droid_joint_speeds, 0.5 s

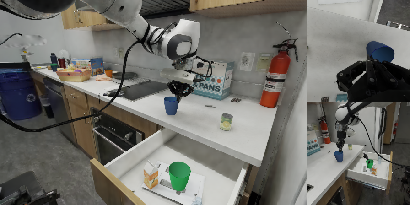R joints -6 39 2 -78 11 125 -21, 766 -28 279, 15 16 -98, -19 97 13, 3. Camera 162 -385 537, 71 61 -37, 65 -76 0

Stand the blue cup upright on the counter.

[0.00, 0.00, 0.00, 0.00, 0.00, 0.00, 0.00, 0.68]
